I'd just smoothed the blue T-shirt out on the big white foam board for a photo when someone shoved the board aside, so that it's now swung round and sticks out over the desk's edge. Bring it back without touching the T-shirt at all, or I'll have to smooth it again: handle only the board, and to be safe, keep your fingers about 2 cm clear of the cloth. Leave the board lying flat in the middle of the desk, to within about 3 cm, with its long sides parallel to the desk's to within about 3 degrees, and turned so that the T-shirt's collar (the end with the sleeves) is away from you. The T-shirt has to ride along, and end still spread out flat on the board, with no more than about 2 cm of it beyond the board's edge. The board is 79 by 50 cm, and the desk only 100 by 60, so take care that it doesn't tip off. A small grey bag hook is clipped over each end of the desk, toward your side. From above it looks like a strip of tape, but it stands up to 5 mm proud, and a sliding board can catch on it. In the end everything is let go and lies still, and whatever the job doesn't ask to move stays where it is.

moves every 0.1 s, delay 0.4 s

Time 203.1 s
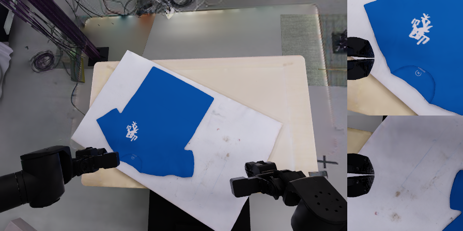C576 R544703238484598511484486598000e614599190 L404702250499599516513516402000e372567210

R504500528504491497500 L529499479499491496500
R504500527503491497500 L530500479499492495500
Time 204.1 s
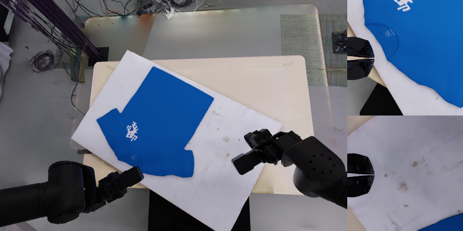C576 R547703265489598517450480584000e610598203 L432702227509599513548508413000e374575212

R502500529504491497500e490503511 L530501476498492496500
R504501529503492497500 L530501475498492495500
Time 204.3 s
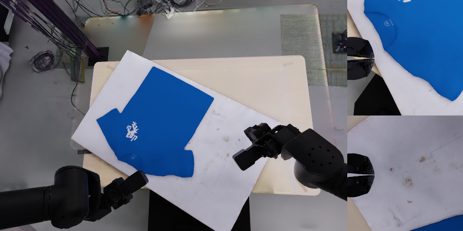C576 R547703270489598518444479580000e608597206 L437702223510599513555505417000e374577212

R503500530503491498500 L530501475498491495500
R504500531504491498500 L529501474498491495500
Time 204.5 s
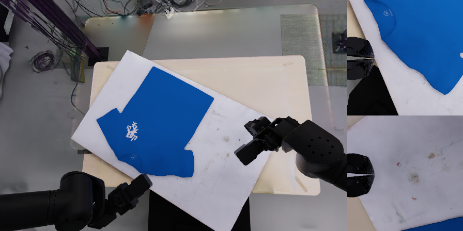C576 R548704276490597520437478575000e607597209 L443702218512598513561503421000e375580212

R504501530504492497500 L529501475498491495500
R503501529503492497500 L528502475497491495500
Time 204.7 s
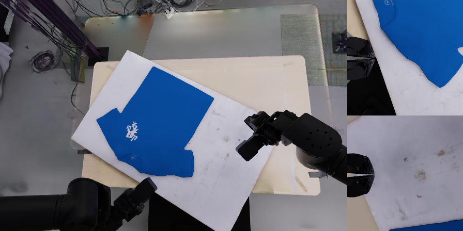C576 R549704281491597521432478570000e605597211 L448703214514598513566500425000e377583213

R502500518502495498500 L518501483498495497500
R503500517502496499500 L515501486499496498500
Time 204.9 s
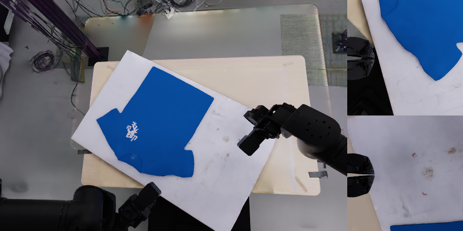C576 R549704287490597523427478564000e602597214 L454703210517598513571497430000e378586213

R501502516502494499500 L517500487499495497500
R502500519502495498500 L518501484499495497500
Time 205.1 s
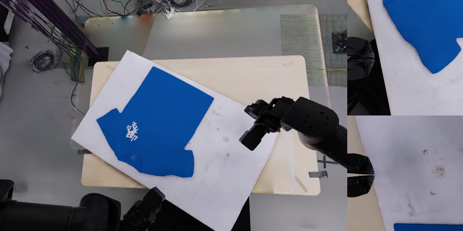C576 R550705292491597524422478559000e600597217 L459703205519597513576494435000e380590213

R501500512502497499500 L511501490499497499500
R501500510502498500500 L509501491499498499500
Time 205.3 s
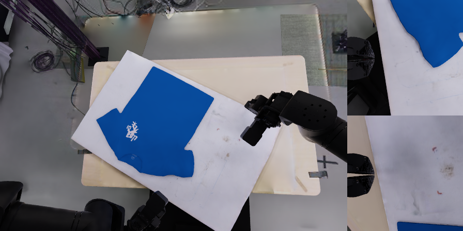C576 R551704296491596525420478556000e598596220 L463703202520597513578492438000e381593212

R501501508501498499500 L508500495500497498500
R501500509501498499500 L508500493
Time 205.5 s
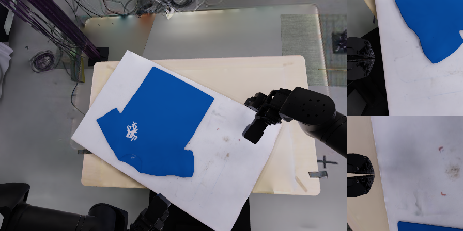C576 R551705299491596526417478552000e596596222 L466704199521597513580490441000e382595212

R499499507501498500500 L507500494499498499500
R501500506500498500500 L506500496
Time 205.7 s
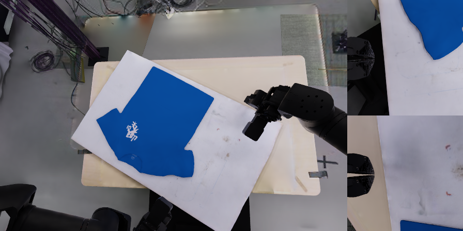C576 R551705302491596527416478550000e594596223 L468704197522597513581489443000e383597212

R500500505 L504501496500499499500
R500500506501499499500 L504501496500498499500
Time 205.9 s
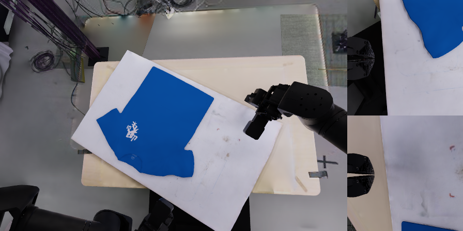C576 R552705303492596527415479548000e593596224 L470704196523596513582488445000e384599211

R500500505 L504501496
R499500504501498500500 L505500496
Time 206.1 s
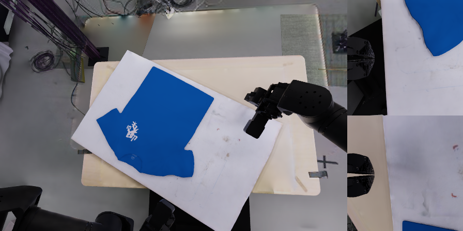C576 R552705304491596527414479547000e592596225 L471704195523596513583487446000e385600211

R500500503 L503500498
hold
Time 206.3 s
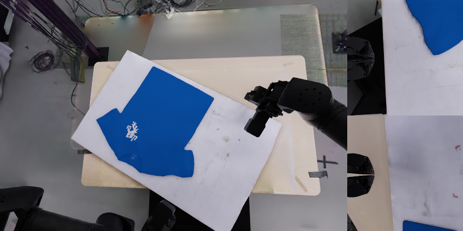C576 R552705305491596527414479546000e591595226 L472704194524596514584487447000e385601211

hold
hold
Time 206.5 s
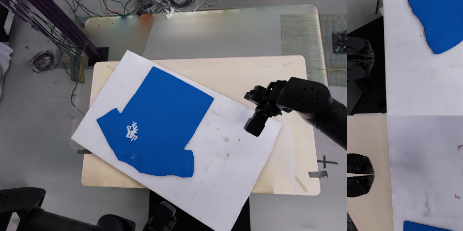C576 R552705306492596528413479545000e591595226 L473704193524596514584487447000e385601210

R501512500 L500512501
R502524500 L501525501
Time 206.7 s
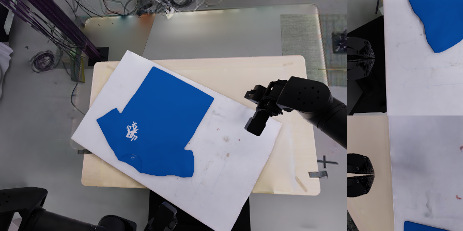C576 R552705307492596528413479544000e591595227 L473704193524596514584487447000e386602210

R502529496 L500527500
R501527496 L500524499
R498518494 L502517504
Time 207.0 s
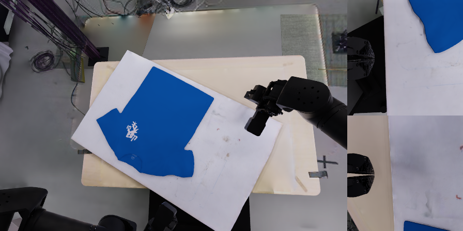C576 R552706307491595529413479544000e590596227 L473705193524596514584487448000e386602210

R496512489 L505510508
R495507487 L507504513
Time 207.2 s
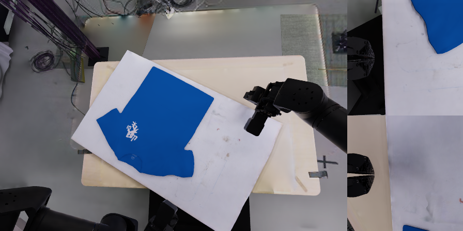C576 R552711307491595529413478544000e587598227 L473710193524596514584487448000e388604210

R495506485 L508501514
R499503487498503500500 L503500513
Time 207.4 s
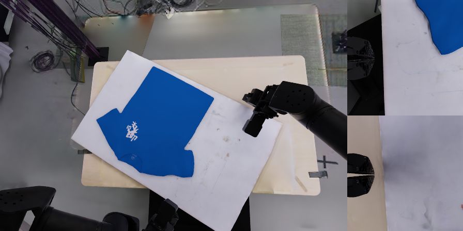C576 R552715307491595529413479544000e584600228 L473714194524596514584487448000e389606211

R501503486496504501500 L498499511500503500500
R503502486495504501500 L492499512500504501500
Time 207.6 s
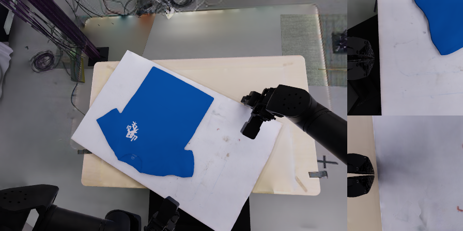C576 R550717305491595529413479544000e584601227 L474716195523596513584487448000e391607211

R506502486495505500500 L490499516501504502500
R506502485495506501500 L488499516501505502500
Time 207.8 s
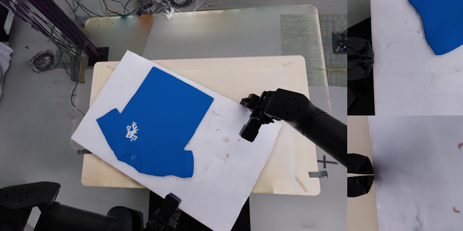C576 R550717303492595529413479545000e586601226 L475716197523596513584487448000e392607213

R505502484494506502500 L488499516501506502500
R505502482494507501500 L485499519501506502500
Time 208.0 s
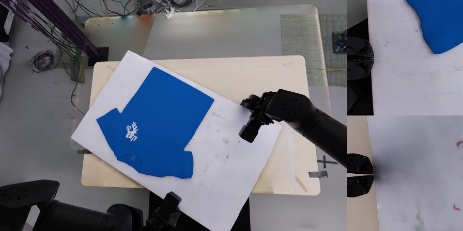C576 R551717302492596527415480548000e587601225 L475717198523597511583486446000e392606214

R505502482494507501500 L484499519501506502500
R504502480494507502500 L482499521502507503500
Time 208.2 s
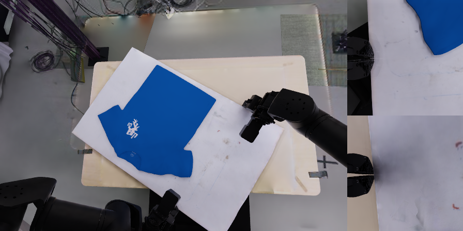C576 R553717300494597525417481552000e588601224 L472717199522597510581487443000e391604215

R505502479493508502500 L482499522502508503500
R505502476493509502500 L480499525502509503500
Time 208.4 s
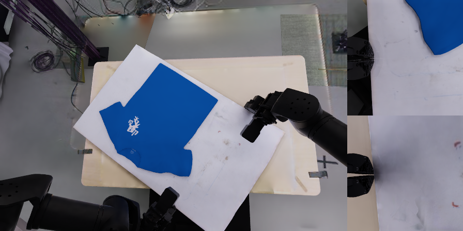C576 R554717298494597522420482557000e589601223 L470717201521597508578488439000e390602216

R504503475494510502500 L479499526502509503500
R503503471494511502500 L477500529502510503500
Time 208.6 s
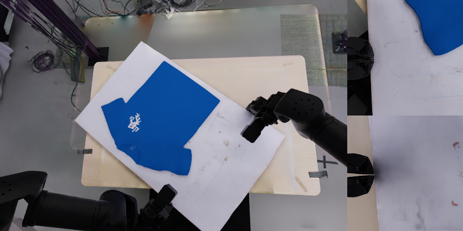C576 R556717295495598519423484562000e591601222 L466717203520598507575489435000e389599218

R502503468493511503500 L475500530502511503500
R500504465493511503500 L473500533503512503500
